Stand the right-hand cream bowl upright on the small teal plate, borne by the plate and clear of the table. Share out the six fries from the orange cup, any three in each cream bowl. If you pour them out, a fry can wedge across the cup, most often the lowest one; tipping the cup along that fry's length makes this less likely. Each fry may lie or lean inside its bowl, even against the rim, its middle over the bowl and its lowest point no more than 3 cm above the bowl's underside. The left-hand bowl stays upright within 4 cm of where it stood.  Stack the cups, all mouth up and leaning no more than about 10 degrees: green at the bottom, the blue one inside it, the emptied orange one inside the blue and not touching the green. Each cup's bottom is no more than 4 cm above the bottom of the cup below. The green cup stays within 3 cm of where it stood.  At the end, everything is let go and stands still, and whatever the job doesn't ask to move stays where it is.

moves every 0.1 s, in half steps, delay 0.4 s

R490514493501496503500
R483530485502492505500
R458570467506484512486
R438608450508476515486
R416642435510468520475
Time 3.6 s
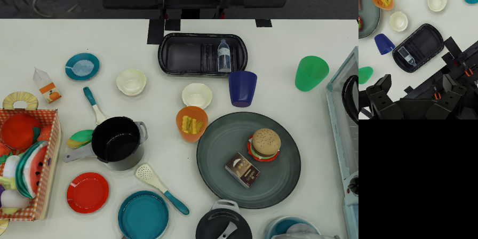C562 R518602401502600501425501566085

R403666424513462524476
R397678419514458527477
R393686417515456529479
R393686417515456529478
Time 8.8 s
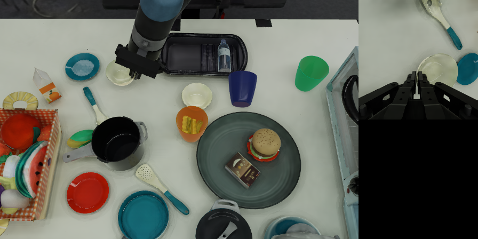C562 R468666377470595509408469524004

R410522543
R448520526
R474514512
R488508506
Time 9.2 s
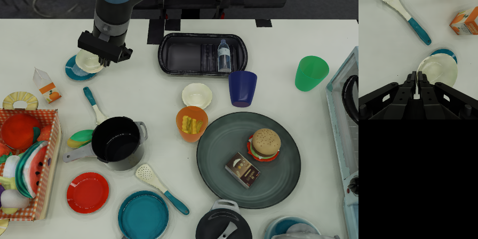C562 R447666387470595509408469525004

R495504502
hold
hold
hold
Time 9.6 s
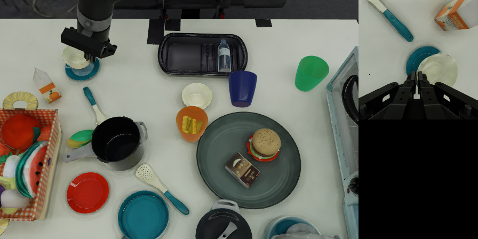C562 R440668390470595509408469525004

hold
R501504498
R501508498
R502516501499500502496
R502524501498500504496
R504528502
R504532502497498505496
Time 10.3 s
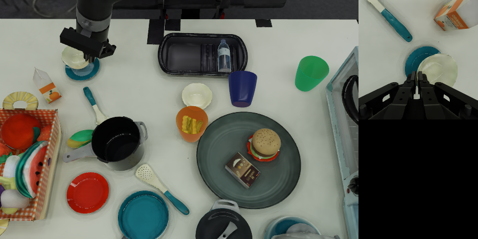C562 R440669390470595509408469525004

R504526502
R504520500
R503514499499498502518
R503510499499500502518
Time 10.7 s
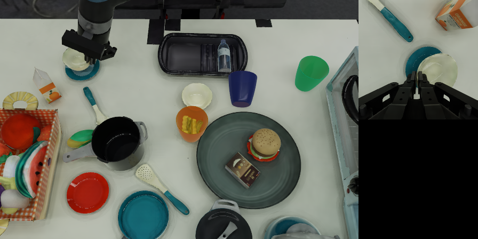C562 R440671390469595508409468525004

R503506499499500502518
R503504499500500500518
R503502499500500500506
hold
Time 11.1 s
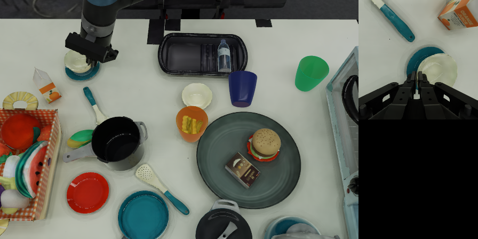C562 R440674390468594507409467525004

hold
hold
hold
R504488500
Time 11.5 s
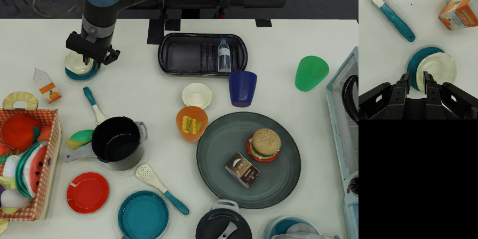C562 R441674390468594507409467525022

R507476499
R520444496
R529414494
R561404489494496499505
R589404485487494498505
R632424479478492494513
R669446477470490492513
R696464475463488489517
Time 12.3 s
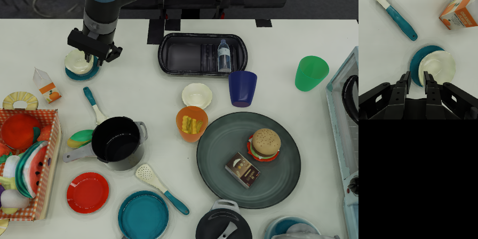C562 R444668390468594507409467525022

R713476474460486487517
R719482474458486486518
R723484474458484486518
R725486475458484486518
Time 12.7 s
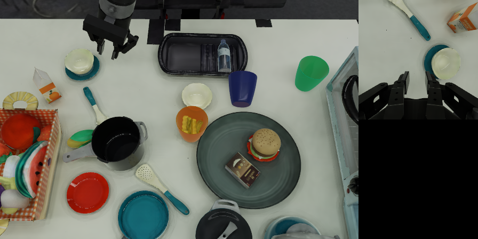C562 R460660387470595497407472524035

R726486473458484486517
R726486473458484486518
R726486473456484485517
R722486476458486486518
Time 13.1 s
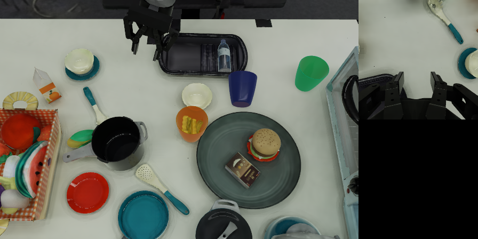C562 R486658384476595480404481522052

R720486477458486486517
R698486480462488486515
R677488483466488488514
R637490488474490490506
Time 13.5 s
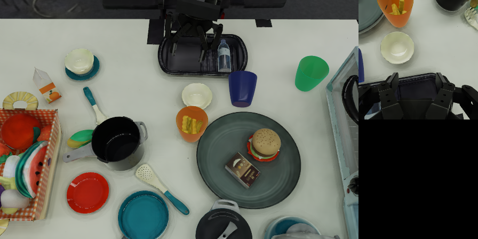C562 R513657381483591462402490519070

R602492491481492493506
R565494494487496496500
R538496496492498498500
R520496496
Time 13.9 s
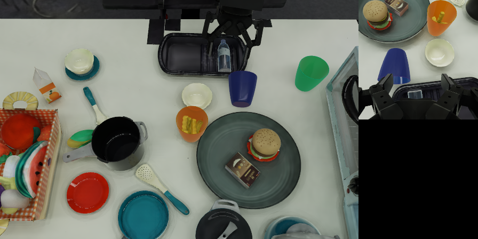C562 R534656378489585449401497515082

R509496495
R503496495
R500496496
R500496496
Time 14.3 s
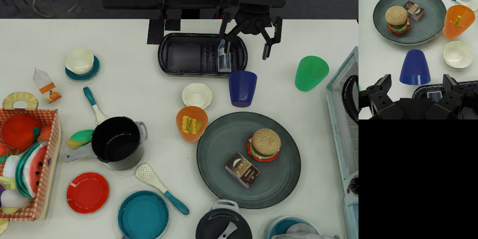C562 R544655378493582444401500513085

R499496497
hold
hold
hold
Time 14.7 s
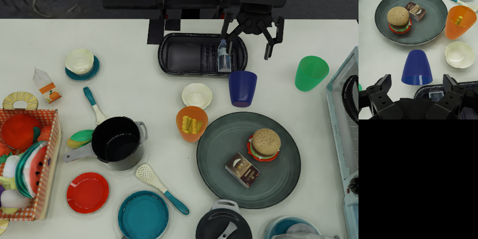C562 R545655378492582443401500513085

R499518497
R500534496
R500564491
R501590489
R500598487
R501600485
R498586481
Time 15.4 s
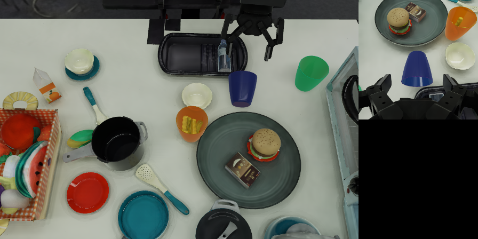C562 R545656377492582443401500513085

R498574477
R497554479
R497540483
R497526488501498498460
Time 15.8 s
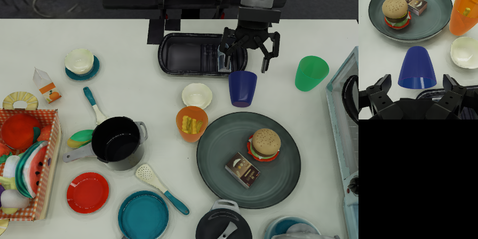C562 R545668374492582443401500513085

R499518493501498498460
R497512496501498498460
R498508499
R498506499502500501460
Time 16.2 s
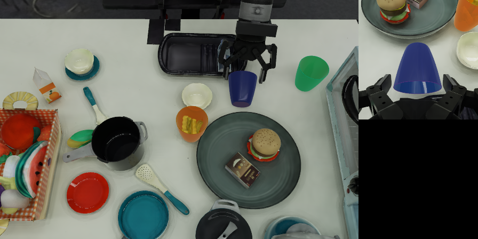C562 R545674372492582443401500513085

R499506502502500501460
R499506502502500501460
R498506504
R498506504
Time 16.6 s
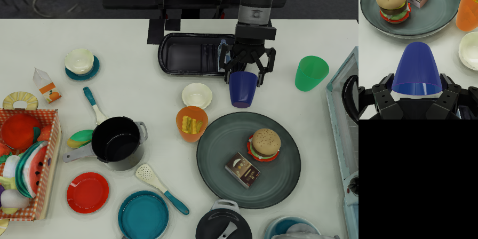C562 R545675371493581442401500512074

R498504504
R500486504508508493490
R500466504515514487490
R500426504527526475490
R502390505539538465490
R512372508549548455490
